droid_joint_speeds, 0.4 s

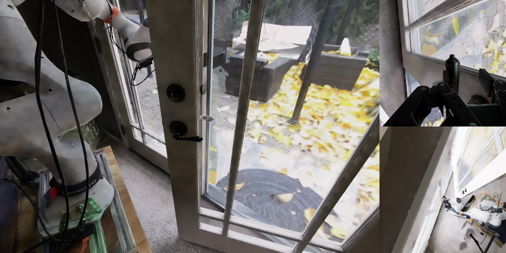R joints -72 -24 109 -132 67 157 54, 498 348 168, 35 31 -88, 84 31 44, 46. Camera 100 -509 564, 40 71 -58, 86 -51 -3

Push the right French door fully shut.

[1.16, -0.05, -1.13, -0.29, -0.34, -0.14, 0.10, 0.44]
